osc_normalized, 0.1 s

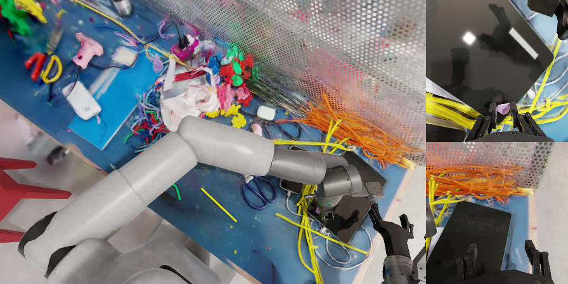R 471 -332 118, 81 21 -55, 25 -97 -1, 72. L 384 -204 45, -6 -34 -94, -69 -67 28, 21. Camera 201 62 846, 19 14 -97, 60 -80 0

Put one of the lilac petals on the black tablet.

[0.000, 0.000, 0.000, 0.000, 0.000, 0.000, -1.00, 0.001, 0.005, -0.006, 0.000, 0.000, 0.000, 0.07]
